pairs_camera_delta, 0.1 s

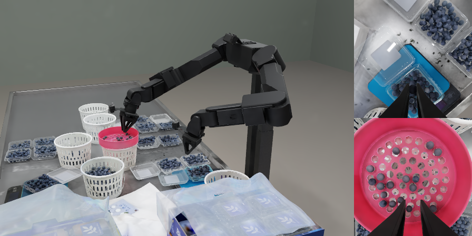R -250 54 1837, -30 93 19, -42 -31 85, 21. L 47 145 1663, -27 85 45, 45 -31 84, 10. Camera 858, 0 -94 -34

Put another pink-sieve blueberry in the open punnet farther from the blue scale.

R: grip=+2 | L: position x=+33 y=+10 z=-16 rotation rx=+0.5 ry=+0.0 rz=+0.2 grip=-1
